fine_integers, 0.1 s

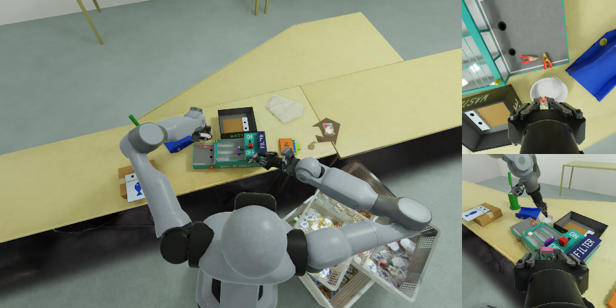R 449 -43 199, 48 65 -58, 80 -60 -1, 30. L 662 238 63, 39 -4 -92, 11 99 1, 16. Camera -95 41 1249, 46 3 -89, 6 -100 0
44857,-4252,19919,-22161,-11061,-11281,2975,66191,23844,6276,1587,27319,-196,1627

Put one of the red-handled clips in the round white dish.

44865,-4246,19927,-22158,-11063,-11282,0,66392,23658,3282,1594,27318,-221,1016
